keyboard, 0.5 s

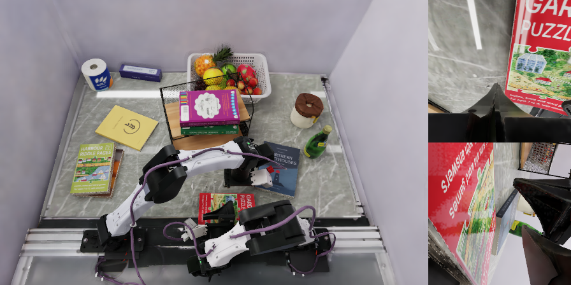R 71 922 279, -2 36 93, -2 -93 36, 65. L 76 917 372, 0 100 -3, 2 -3 -100, 0. Camera 973, 2 86 51, 100 -3 0

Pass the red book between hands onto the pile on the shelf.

R> x1
